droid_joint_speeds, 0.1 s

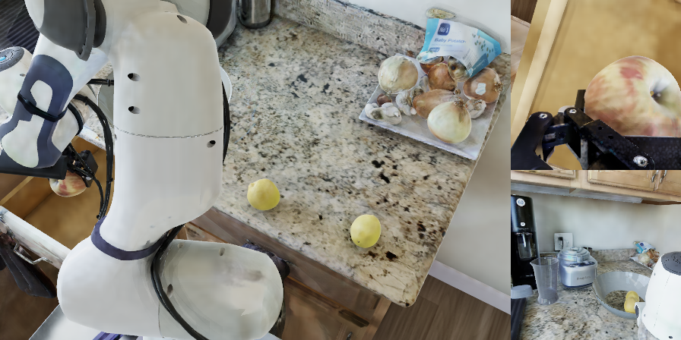R joints 24 31 39 -130 -45 148 77, 206 472 -26, 2 -2 -100, -35 94 -3, 80. Camera -168 -206 846, 54 31 -78, 49 -87 0

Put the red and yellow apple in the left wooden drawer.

[0.23, 0.29, -0.28, 0.16, -0.22, 0.14, 0.16, 0.55]
